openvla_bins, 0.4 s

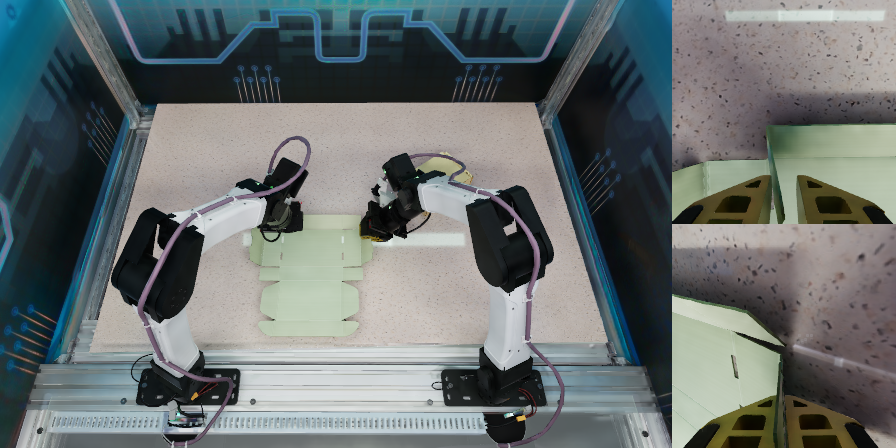R 69 27 1053, -56 43 71, 83 29 48, 0. L -119 -5 1041, 3 13 99, 100 0 -3, 13. Camera 946, 0 -50 -86

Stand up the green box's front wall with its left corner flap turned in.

128 128 128 129 128 129 0 132 113 132 69 126 126 38
